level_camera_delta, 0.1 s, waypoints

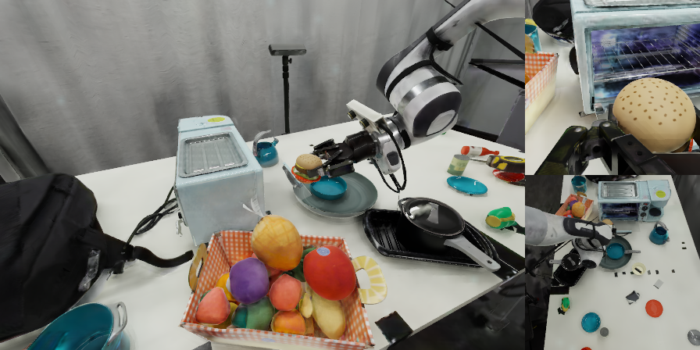R 99 286 483, -95 31 -6, -7 -1 100, 64. Camera 434, -3 53 85, 100 6 0

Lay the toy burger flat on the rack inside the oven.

R420508506498498504460
